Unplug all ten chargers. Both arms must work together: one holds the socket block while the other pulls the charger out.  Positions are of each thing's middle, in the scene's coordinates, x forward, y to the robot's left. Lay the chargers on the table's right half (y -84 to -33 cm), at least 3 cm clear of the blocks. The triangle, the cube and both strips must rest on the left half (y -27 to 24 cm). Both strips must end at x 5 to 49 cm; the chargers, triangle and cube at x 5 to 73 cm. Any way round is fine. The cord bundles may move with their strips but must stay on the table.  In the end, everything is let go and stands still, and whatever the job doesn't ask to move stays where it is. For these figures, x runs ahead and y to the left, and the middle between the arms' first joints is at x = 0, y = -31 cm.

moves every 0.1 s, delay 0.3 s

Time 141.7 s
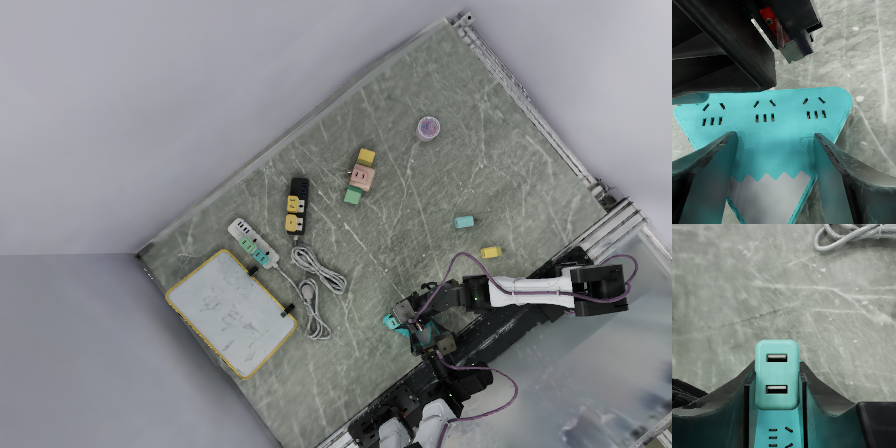C586 R535805212419534452452510587027 L557824213460529587591504540057

R501498507 L474591430443520517500
R501498507 L474591429443520517500
R501498507 L474591430443520517500
R501498507 L473591430443520517500
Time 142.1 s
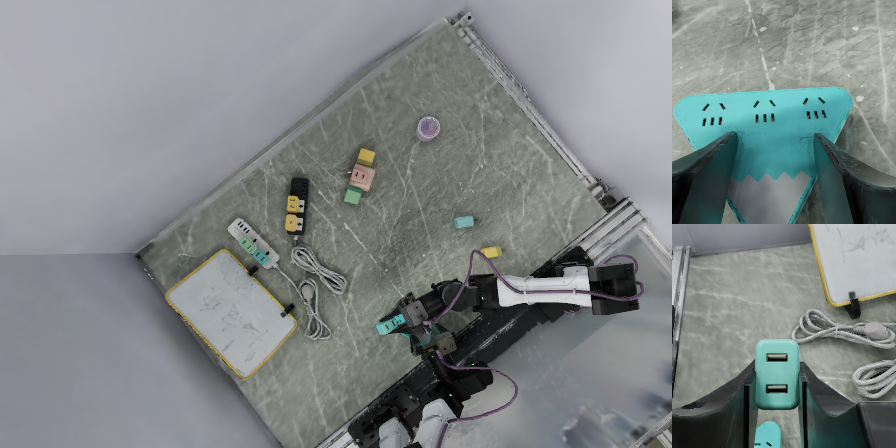C586 R530787212414514452451501587027 L557824213460529587591504540057

R501498507 L474591430443520517500
R501498506 L474591429443520517500
R501498505 L474591429443520517500
R502499502 L473591429443520517500
R503500501 L473591430443520517500
R503500500 L474591430443520517500
R503500500 L474591429443520517500
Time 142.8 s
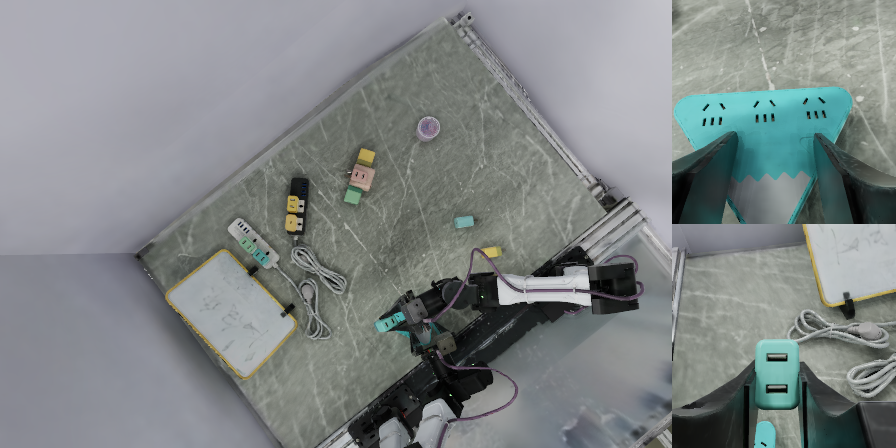C586 R529786214413514453452500588027 L557824213460529587591504540057

R503500500 L474591429443520517500
R503500500 L474591430443520516500
R503500500 L473591430443520517500
R503500500 L474591430443520517500
R503499500 L474591429443520517500
R502499500 L474591429443520517500
R501497500 L473591430443520517500
R501497500 L473591430443520517500
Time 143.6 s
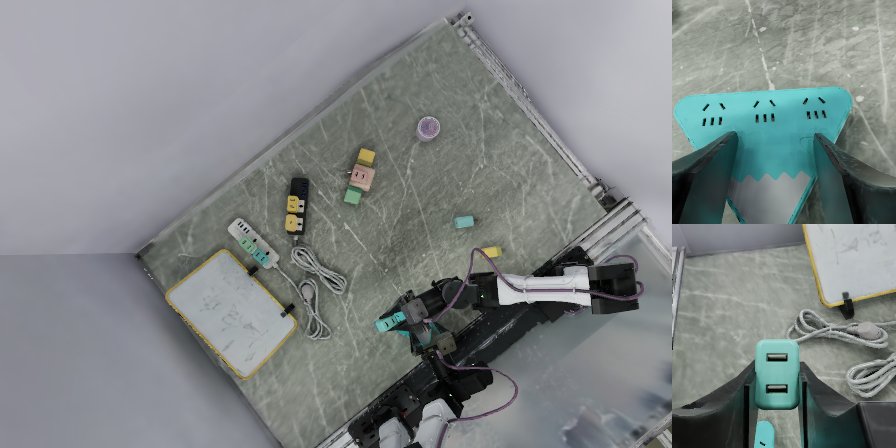C586 R530787214413514453452500588027 L557824213460529587591504540057

R501497500 L474591429443520517500
R501497500 L474591429443520517500
R509499506501501496490 L480567447457515512500
R517502512502502492490 L487542465472510508500
R537509527504504482490 L493519482485505505500
R554518539506506472490 L499500499498501503500
R569530549508507462490 L500501502499501503500
R578540552508507455490 L500503502499501503500
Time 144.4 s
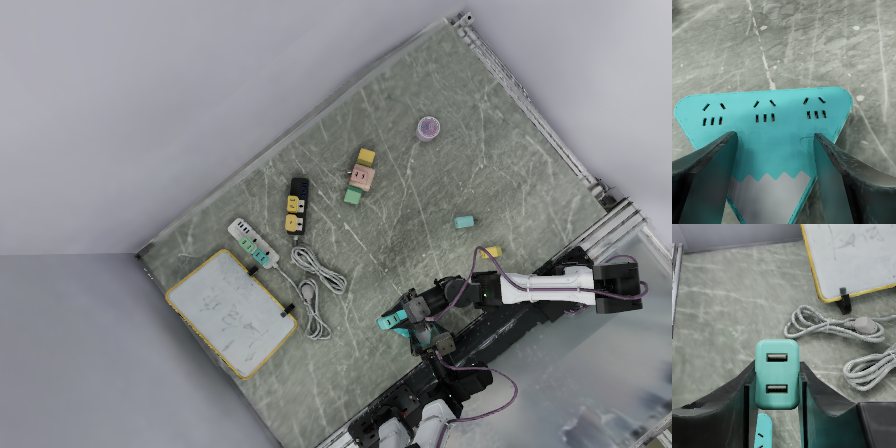C586 R532786216412516454454500589027 L556824212461530587591503540058

R584550551508507450490 L501504501
R587550549507506448490 L500504501
R592546548506506448490 L500504501
R596541548506506448490 L500504501
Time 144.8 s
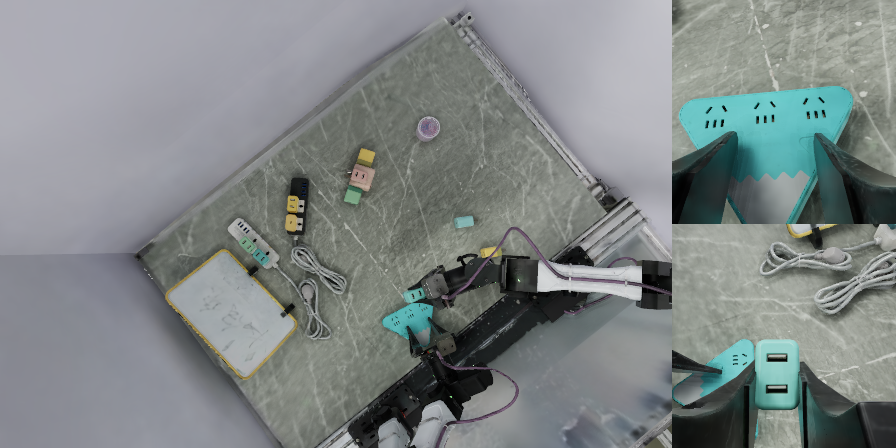C586 R548786233415540466464503593027 L556824212461531587592506540058

R598537548507507448490 L501496500
R599535547507506448490 L501489499
R600536547506506447490 L501470497
R601535548505506447490 L501455496
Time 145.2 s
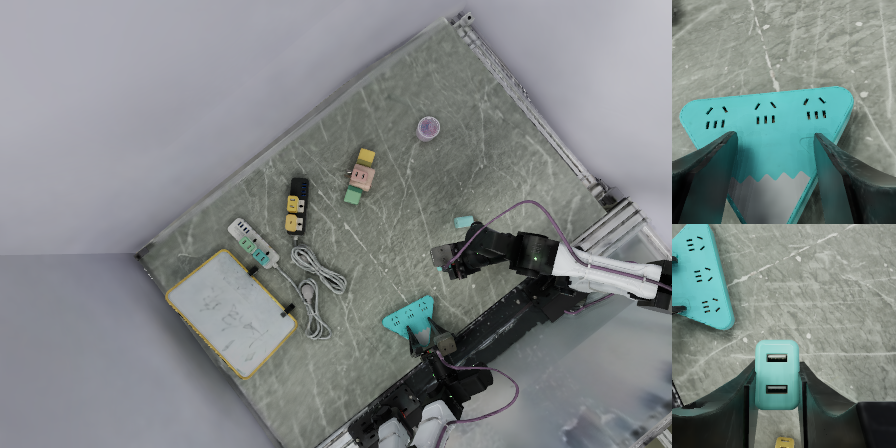C586 R569796252435573479477508597027 L556824212460531587592506540058

R601530548505506448490 L486454503498503500514
R599524548505506449490 L470463509496504502514
R589522541505504454490 L446485524493509505510
R579522535504503458490 L436503537490514506500
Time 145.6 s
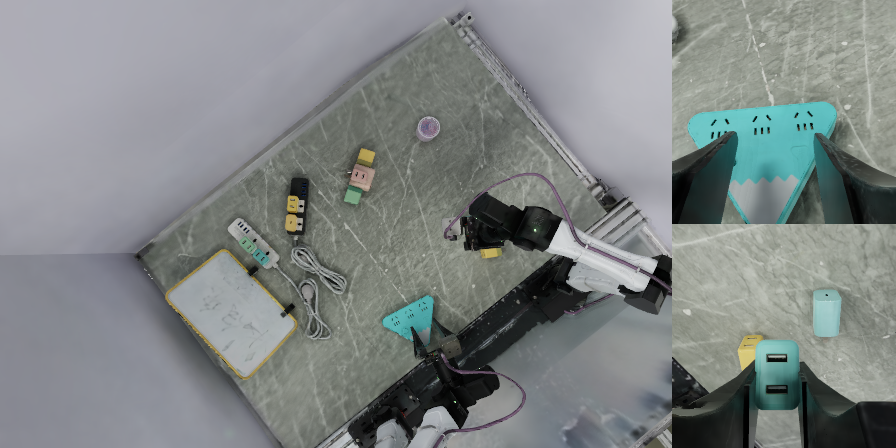C586 R592805270470595491492507599027 L558813212462530588592502539059

R558526521501501468490 L436514548490522506500
R544533508498499475490 L447511557492530503500
R530538499497498482490 L457505563496536501500
R520539496497498488490 L459501568499539499500
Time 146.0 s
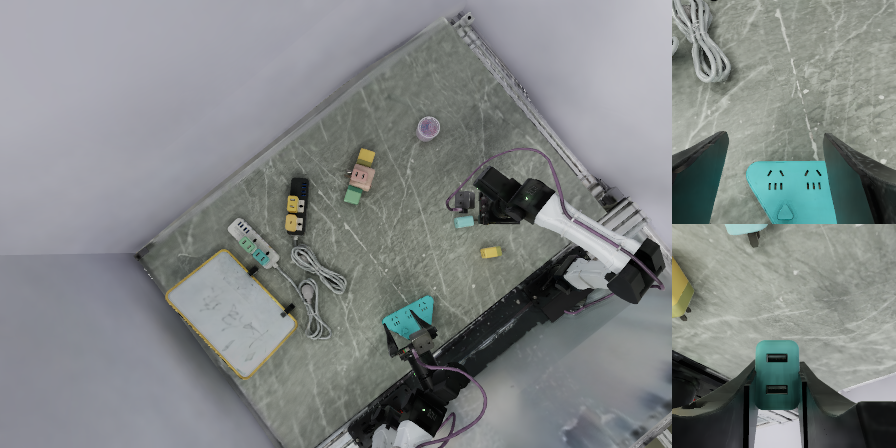C586 R612813285503600500503500600027 L536804218455532583588502547071

R514531497498499491490 L456490574503538498500
R511524497498499493490 L453478577509537497500
R510513497498499493490 L453473576511537498500
R512507495497499492490 L450477571510535499500
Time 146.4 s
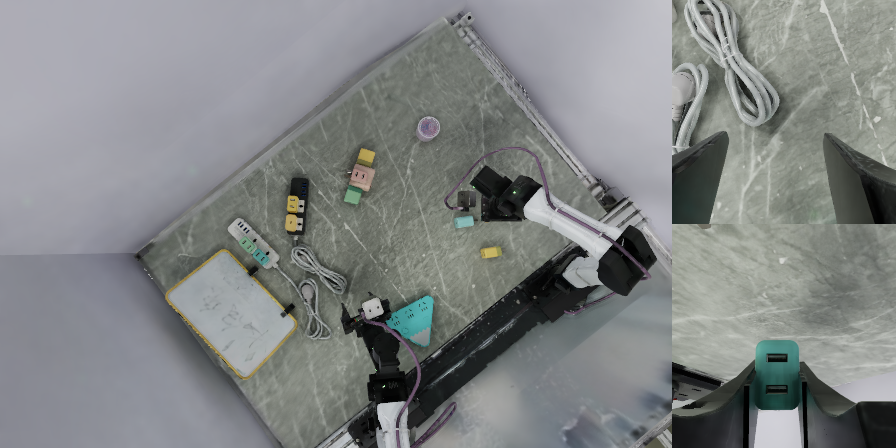C586 R619823287515599500502500600027 L514813228462546580592507539071

R514503493496500491522 L451483566508532499500
R516503491495500490522 L454491561506530499500
R516502490495500490519 L471501555504525498500
R516502490495500490500 L484508552502522498500
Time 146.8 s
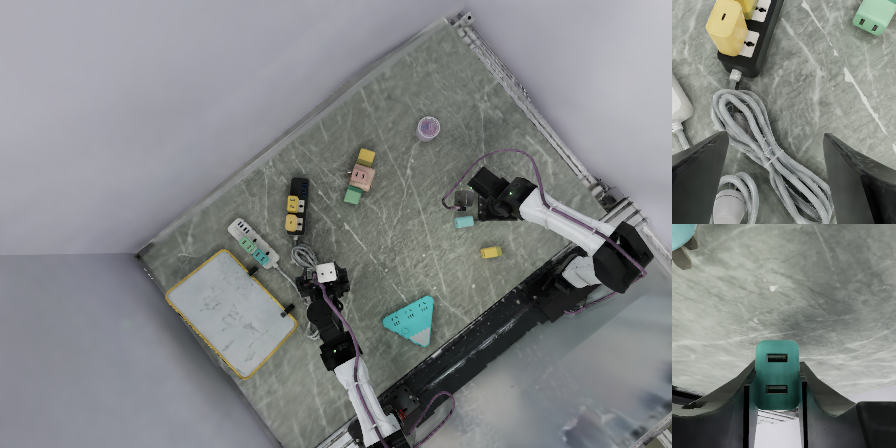C586 R618828288513599503502497600028 L488809252483547587598501518071

R516494490495500491500 L501512539502517497500
R516486490494500491500 L508510530502513498500
R514468489494499492500 L514506517503511498500
R512450489494499493500 L515500511504510498500
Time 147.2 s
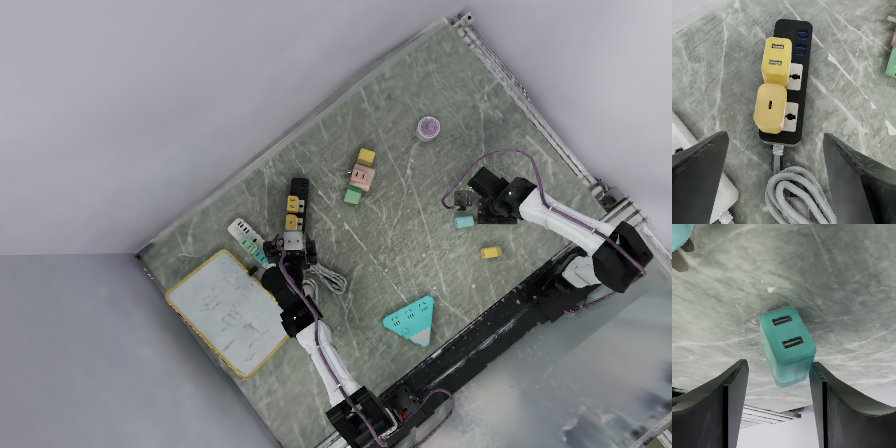C586 R618829288513599503502497600047 L473809270496546589600501504071

R500444484492495502505 L512497508505509499500
R491446477488492510505 L509497506505509499500
R478461467483487520500 L509496506505509499500
R466473461479483528500 L509496506505509499500
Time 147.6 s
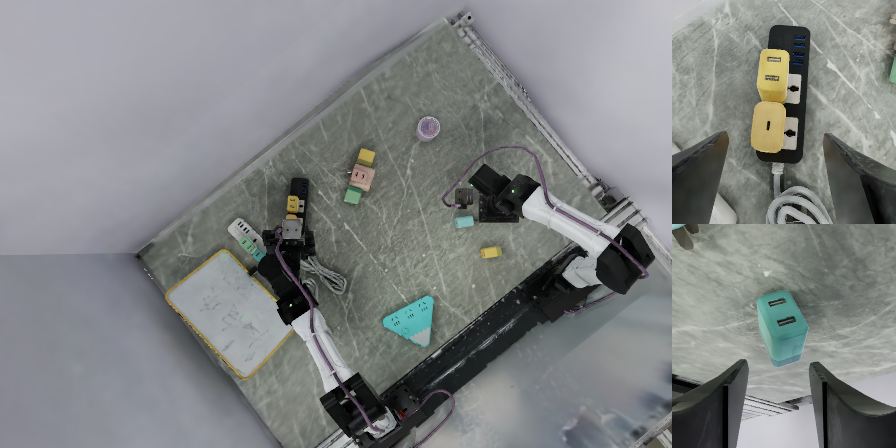C586 R616821290512599504501496600048 L473812274499547588600500501071

R456482458477480534500 L509497506505509499500
R449483459476478539500 L509496506505509499500
R443484461477478542500 L509496506505509499500
R440484462477478545500 L509496506505508499500
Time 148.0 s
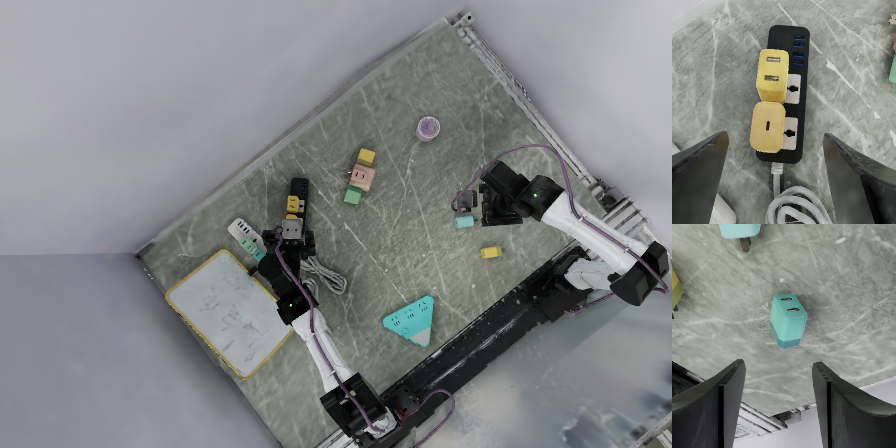C586 R609810287492600500493499600052 L474812274499547588600500501071

R438484461478478546500 L508497506505508499500
R437482461478478548500 L508497506505508499500
R437478463479478548500 L508496506505508499500
R438476465479478548500 L508496506505508499500
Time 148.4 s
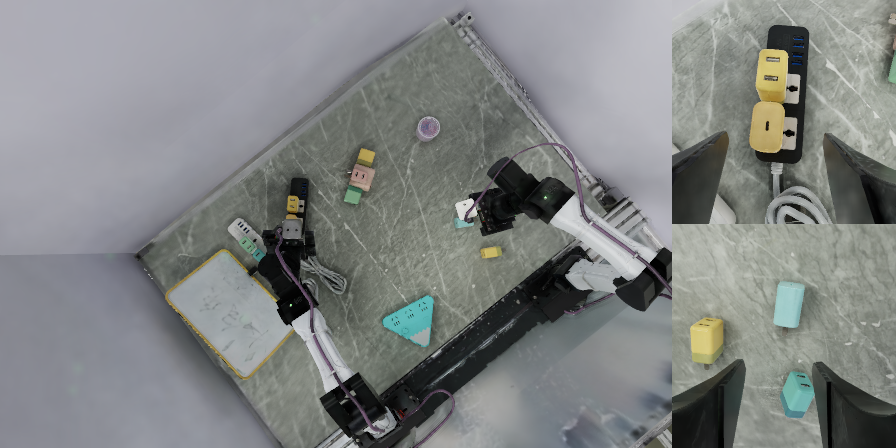C586 R592805278453585477469509595052 L474812274499547588600499501071

R449479470482481539500 L508496506505508499500
R461484474484484531500 L509497506505508499500
R476489478487488518500 L508497506505508499500
R487491481488492510500 L508497506505508499500
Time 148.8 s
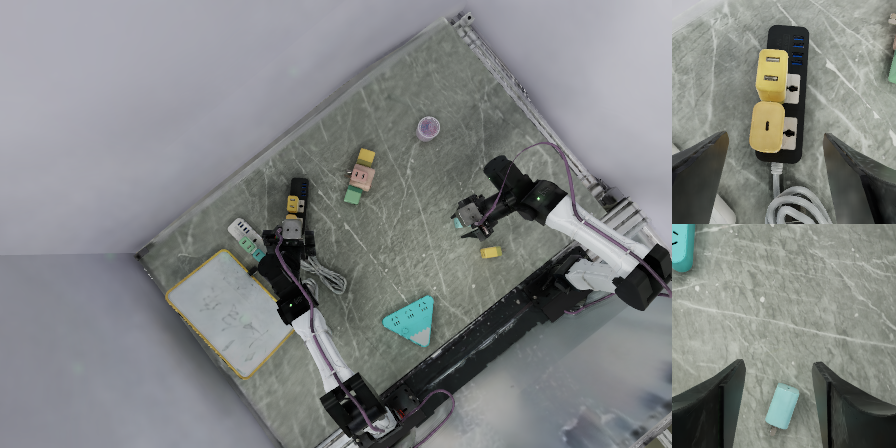C586 R575801272427553457450502587052 L474812274499547588600499501071

R495496484489494503500 L507497506504508500500
R499501484489495499500 L506497506504507500500
R502505484489496497500 L506497506504507500500
R503507484489496496500 L507498505504507499500
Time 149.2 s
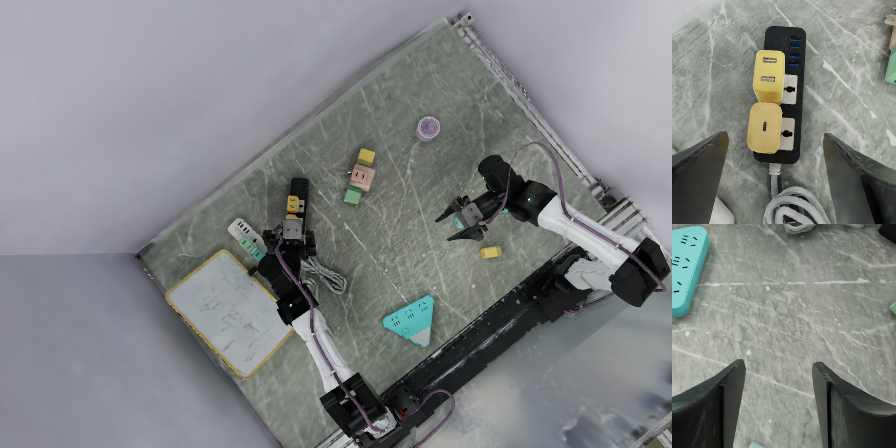C586 R567797270422534448443493582052 L474812274501547588600499500071

R503507484489496495500 L507498505504507499500
R503508484489496495500 L507498505504507499500
R503508484489496495500 L507498505504507499500
R503508484489496495500 L506498505504506499500
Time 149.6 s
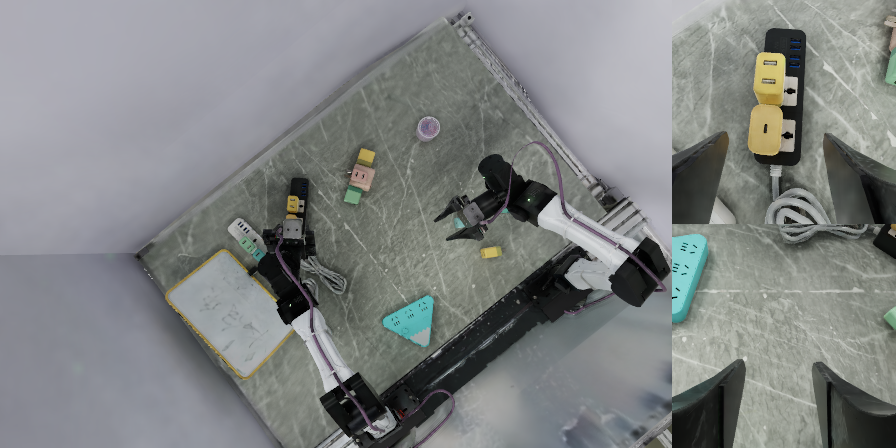C586 R566796270421532448442491581052 L474812274501546589600499500071

R503508485489497495500 L505498504504506500500
R504508485489497495500 L503496503503504500500
R504507486491497495500 L502495503503504501500
R503506488492497496500 L502495503503503501500
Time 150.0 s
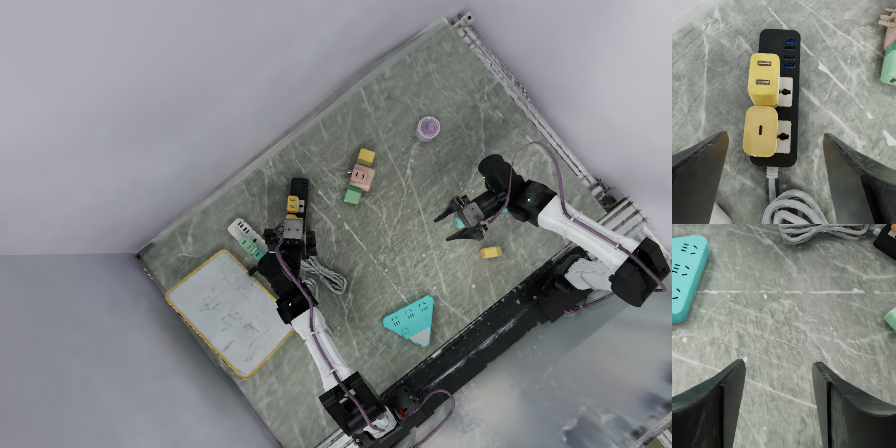C586 R566796270421532447442492581052 L475812275503546589600498497071

R503505489493497496500 L501496503503503501500
R503505489493497496500 L501496502503502500500
R503505489493498496500 L502496502503502500500
R503505489493498496500 L502496502503502500500
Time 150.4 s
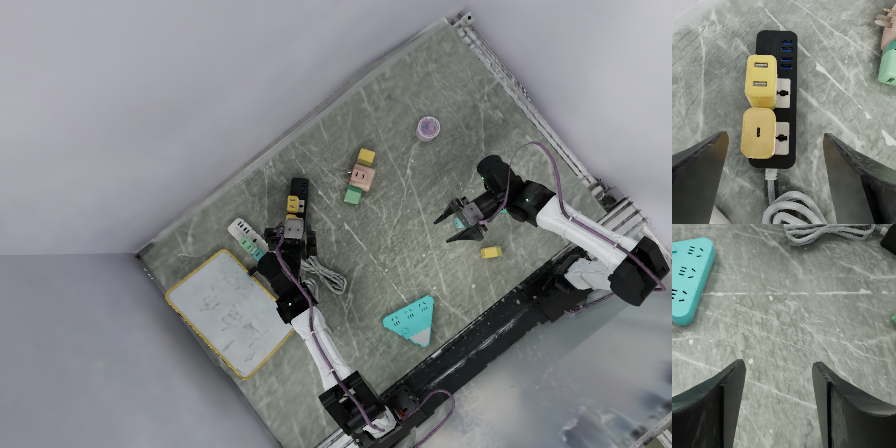C586 R566797269422531446442494581052 L475812275504546589600498496071

R503505489493498496500 L502496502503502500500
R503505489493498496500 L502497502502502500500
R503505490493498496500 L502497502502502500500
R503505490493498496500 L502497502502502500500
R503505490493498496500 L502497502502502500500
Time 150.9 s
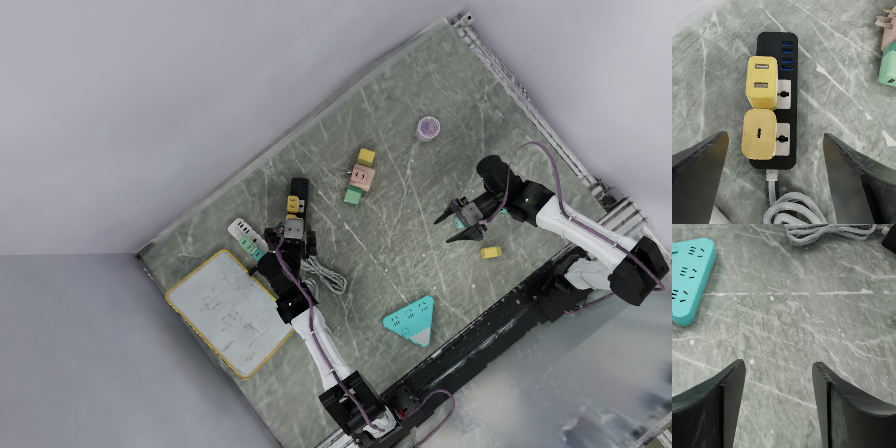C586 R566797269422531446442495581052 L475812275504545589600499496071

R503505490494498496500 L502497502502502500500
R503505490493498496500 L502497502502502500500
R503505490493497496500 L501500503502502500500
R503505490493498496500 L500502505
R503505490493498496500 L498510508
R503504490494498496500 L496517511
R503504490494498496500 L497525513
R503504490494498496500 L498530513
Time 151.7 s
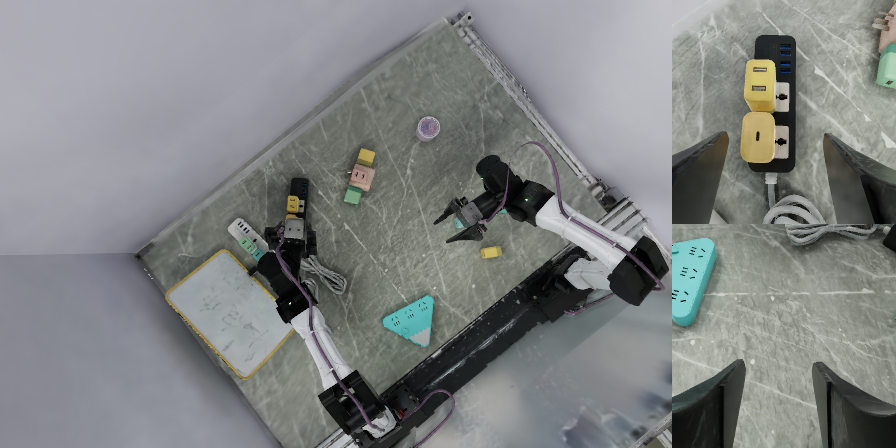C586 R566797269422531446442495581052 L475812276505544589600499495071

R503504490494498496500 L500533513
R503504490494498496500 L502533514
R503504490494498496500 L502531514
R503504491494498496500 L501530514
